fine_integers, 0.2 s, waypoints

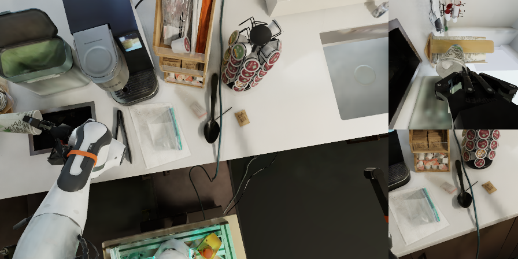R 612 360 202, 53 84 5, -1 -6 100, 8. Camera 355 -159 1028, 13 -3 -99, -20 -98 0
61235,35970,20162,5582,18484,19620,773

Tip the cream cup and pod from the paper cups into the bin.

61284,35864,19691,5780,16631,21233,779
